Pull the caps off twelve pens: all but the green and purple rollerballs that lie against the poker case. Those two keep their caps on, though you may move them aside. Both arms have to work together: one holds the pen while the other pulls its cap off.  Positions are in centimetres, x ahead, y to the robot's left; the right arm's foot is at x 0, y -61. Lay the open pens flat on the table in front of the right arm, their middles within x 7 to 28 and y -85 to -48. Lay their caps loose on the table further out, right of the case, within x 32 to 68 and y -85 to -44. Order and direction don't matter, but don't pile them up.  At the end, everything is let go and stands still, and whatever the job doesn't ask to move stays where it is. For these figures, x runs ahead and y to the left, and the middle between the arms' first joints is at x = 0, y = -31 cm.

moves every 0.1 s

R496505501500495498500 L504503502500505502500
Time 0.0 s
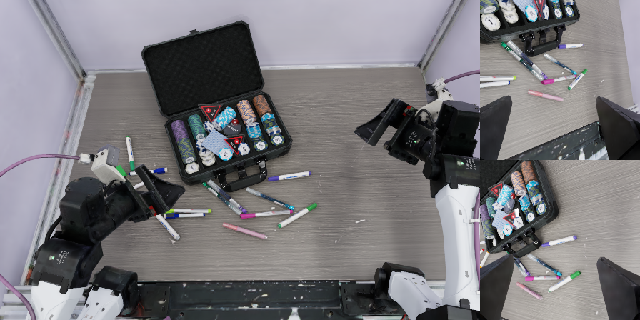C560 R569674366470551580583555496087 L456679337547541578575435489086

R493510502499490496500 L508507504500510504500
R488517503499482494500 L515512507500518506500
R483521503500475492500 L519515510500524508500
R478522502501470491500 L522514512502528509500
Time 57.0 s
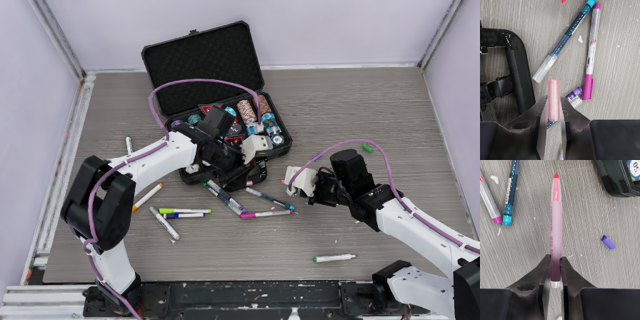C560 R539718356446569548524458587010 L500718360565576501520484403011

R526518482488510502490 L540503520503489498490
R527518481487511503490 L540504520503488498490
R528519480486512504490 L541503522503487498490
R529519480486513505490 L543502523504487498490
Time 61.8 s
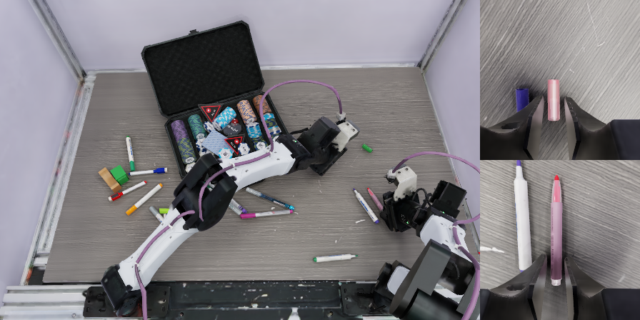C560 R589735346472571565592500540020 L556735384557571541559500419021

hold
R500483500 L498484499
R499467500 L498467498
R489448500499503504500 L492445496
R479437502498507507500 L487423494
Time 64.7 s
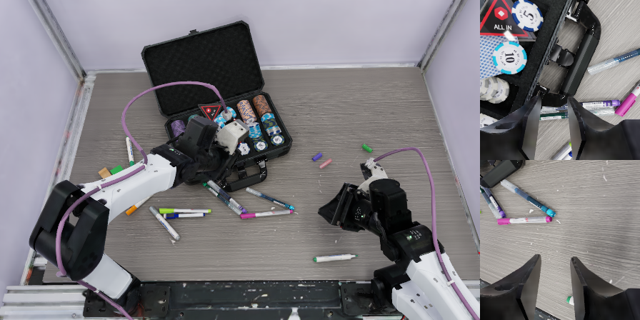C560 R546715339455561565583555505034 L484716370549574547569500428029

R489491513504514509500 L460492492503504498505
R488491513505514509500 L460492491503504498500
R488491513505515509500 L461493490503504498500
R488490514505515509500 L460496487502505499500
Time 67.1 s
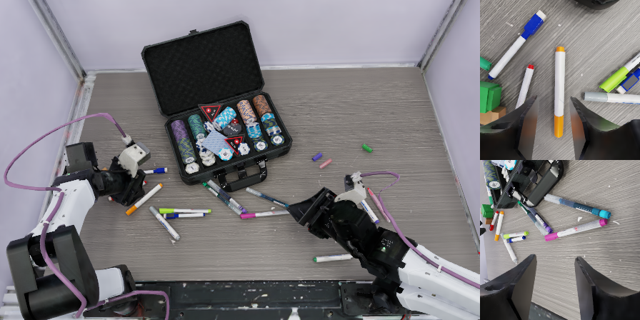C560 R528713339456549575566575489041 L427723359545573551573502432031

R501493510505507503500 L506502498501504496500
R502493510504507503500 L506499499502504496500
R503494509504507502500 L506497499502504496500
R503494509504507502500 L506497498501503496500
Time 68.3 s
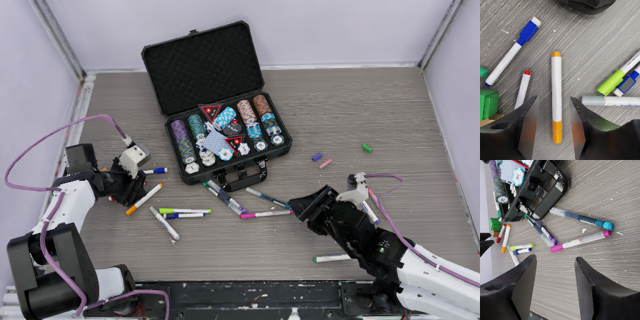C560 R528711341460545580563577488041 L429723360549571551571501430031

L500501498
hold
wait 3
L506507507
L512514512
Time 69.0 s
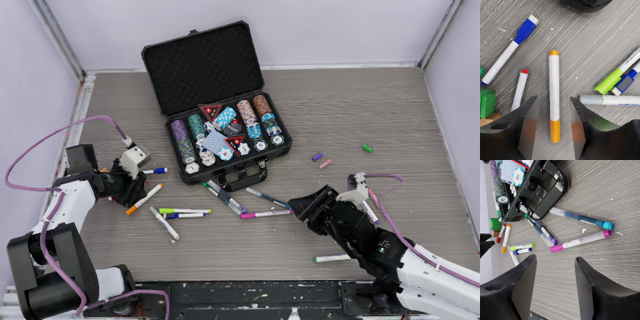C560 R528711341460545580563577488041 L429724359550571550571500429031

L511514514
L509516516
L503513518502496502500
L502513518503496502500
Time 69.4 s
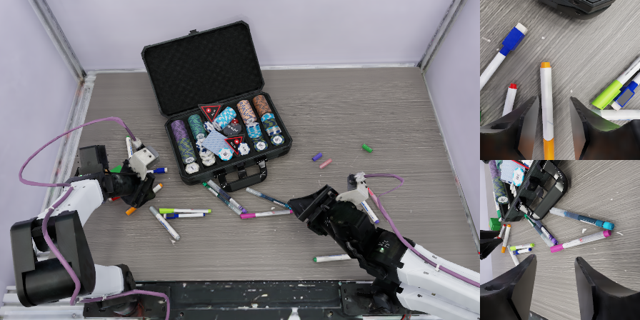C560 R528711341460545580563577488041 L433729361551571547570498428031

L501513515502496502500
L499511513503496502500
L497509512503496502500
L497509511503497502500
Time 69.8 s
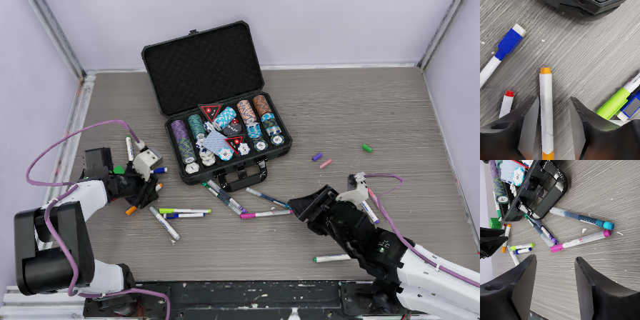C560 R528711341460545580563577488041 L434733362551571548570497429031

L497506510503497502500
L497506509503498502500
L497506509502498502500
L498506509502498502500
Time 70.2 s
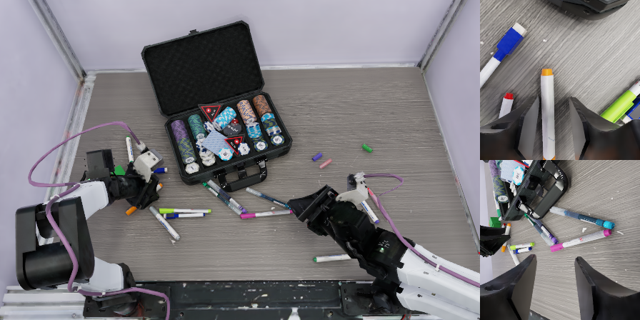C560 R528711341460545580563577488041 L434735362551571549571498429031

L498505508502498502500
L498502508502498503500
L498502506501498502500
L498502505501498502500
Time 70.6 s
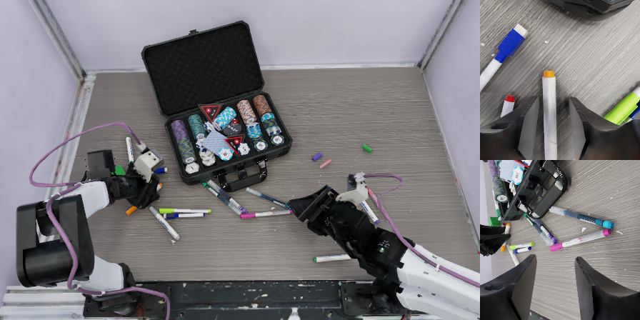C560 R528711341460545580563577488041 L434735363551571549571499429031

L498502505501498502500
L498502505501498502500
L498501504
L498501503
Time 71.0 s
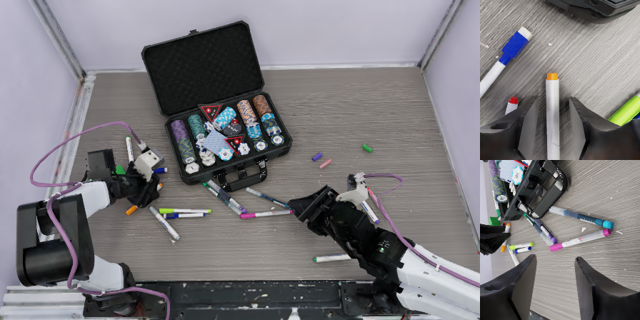C560 R528711341460545580563577488041 L434735364550570551571500430031

L498502501
L499502501
L499502500
L499502499
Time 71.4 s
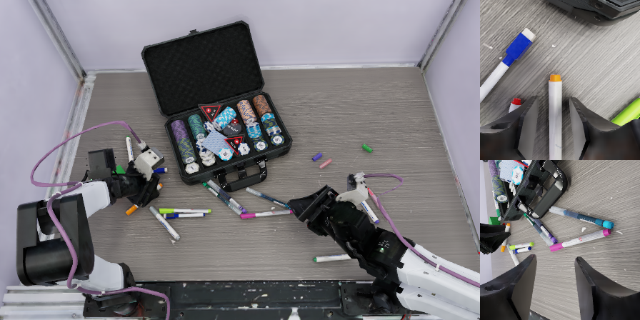C560 R528711341460545580563577488041 L434735365549570551572501430031

L499502498
L499502498
L499502498
L499502498
L499502498
L499502498
L499501498499500500469
L499501498499500500469
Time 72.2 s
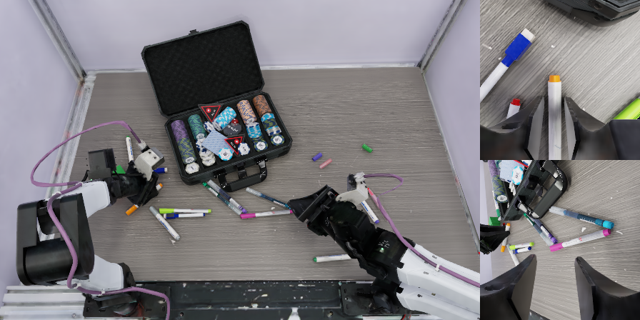C560 R528711341460545580563577488041 L434735365550570551572500430016

L499501498499500501480
L499501499499500501489
L500501499499500501489
L499501499499500501489
L499486499
L499471498
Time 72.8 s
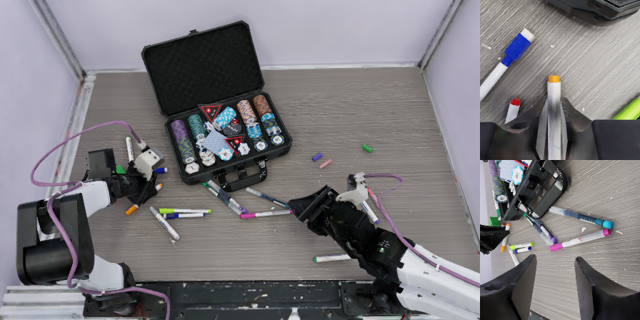C560 R528711341460545580563577488041 L434735365549570551572500430012

L509460499498498499490
L520450503500498496490
L528448508501498493490
L537458507499495490490
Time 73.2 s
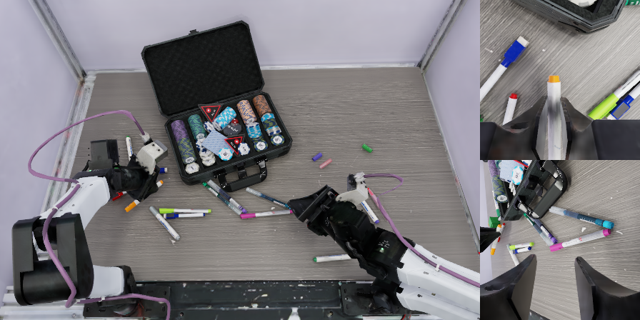C560 R528711341460545580563577488041 L437726363547574548572499431012

L543469506496492488490
L550476506495491486490
L540476509498491488490
L539475514500489487490
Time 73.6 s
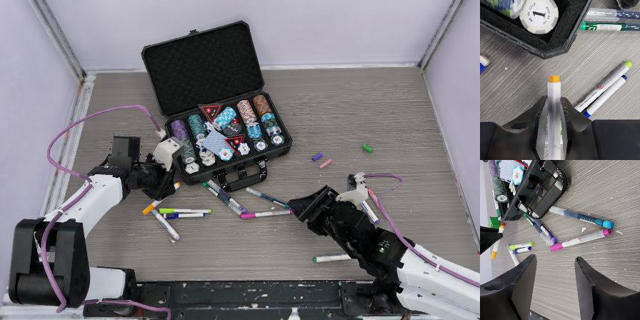C560 R528711341460545580563577488041 L449725360549576542574489433012

L542474518501489486490
L550474521501489485490
L544474521503491486490
L544473523503490485490
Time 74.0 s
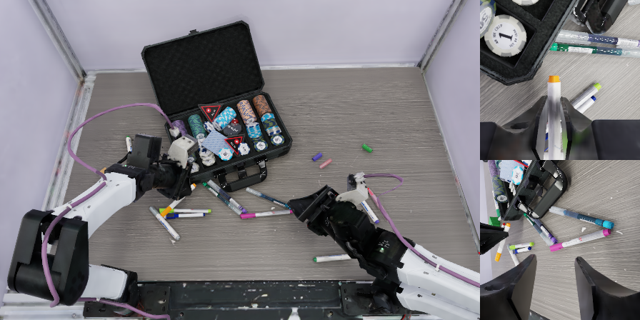C560 R528711341460545580563577488041 L460725359550577540578479441012

L546472523503489484490
L554471523503489482490
L548471522504491483490
L548470522504490483490
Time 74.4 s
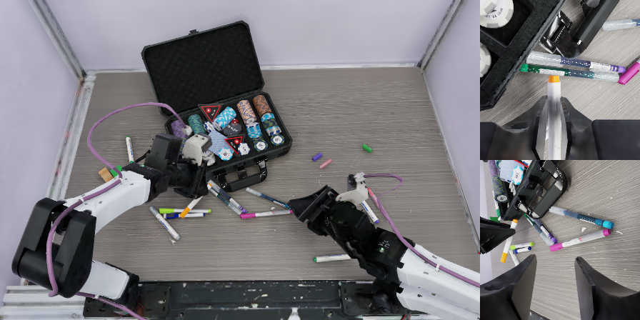C560 R528711341460545580563577488041 L471725359552576539580472448012

L551468523504490482490
L558468523504490481490
L551468521505492482490
L550468521504491481490
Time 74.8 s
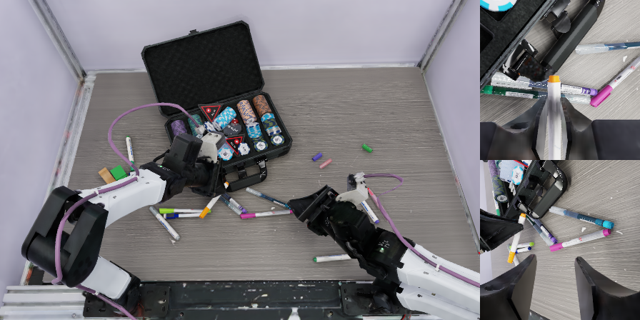C560 R528711341460545580563577488041 L483725360554574540582465455012

L553466522504490480490
L561465522503490479490
L554466519504492481490
L553465519504491480490
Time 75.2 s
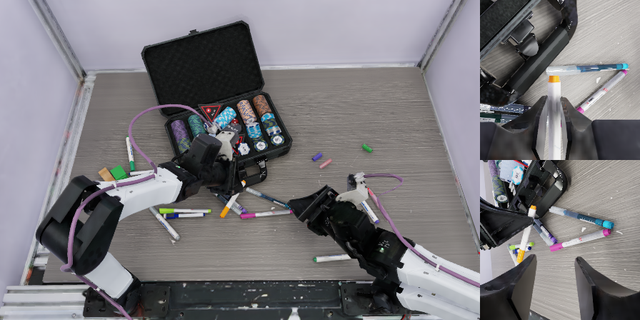C560 R528711341460545580563577488041 L494725361557571541582457462012

L554464520504491479490
L559464520503491478490
R491500498500503504512 L561463518503492478490
R482501497501505507512 L558462517503492478490
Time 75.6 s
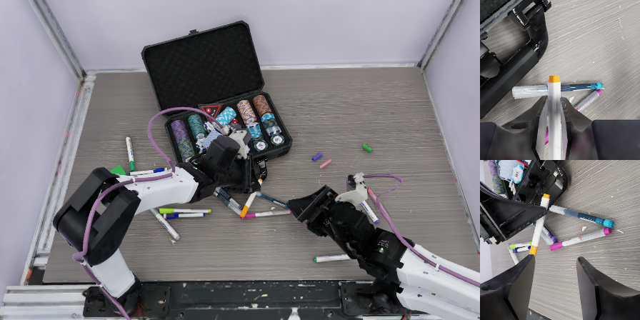C560 R527712340459545579563577489048 L506725362559568543581450469012

R471502496502510511519 L545462517504493480490
R467500499504515515512 L533462516505495483490
R478495504505516515508 L523464515506496485490
R481489511507518517500 L520464514506498486490
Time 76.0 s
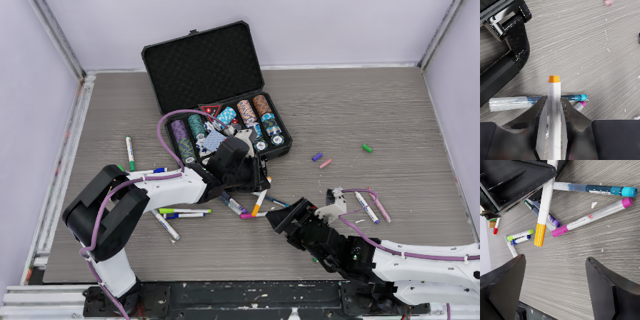C560 R516718335460546580560578485063 L511724363560566546580446474012

R483483516507518519500 L520464513507499487490
R483485515507516517500 L519465512507500487490
R485488516505512513500 L518468511506500488490
R488484520505509512500 L514474508505501491490
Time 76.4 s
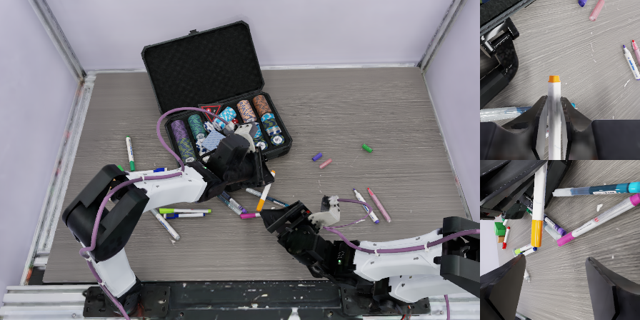C560 R513721337465542584554582482063 L513720365562561549577442474012

R488479522505507512500 L509481504504501494490
R489482521505506510500 L505487500502502496490
R492485518504505508500 L502493498501502498490
R492487515503503506500 L500496497
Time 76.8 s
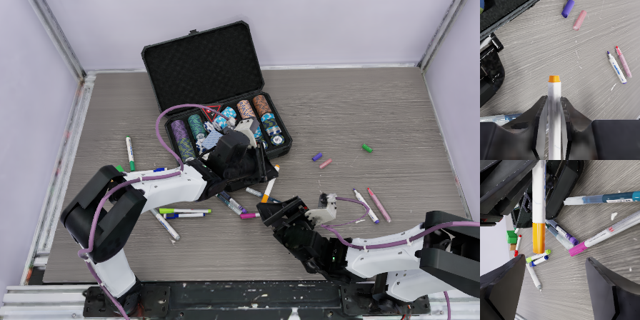C560 R511719341466537587548586482063 L516715367566556550574439472012

R492488515503502505500 L499500498
R492489515503502504500 L498502499
R492491513502501503500 L498504499
R492490509502500503500 L498504499
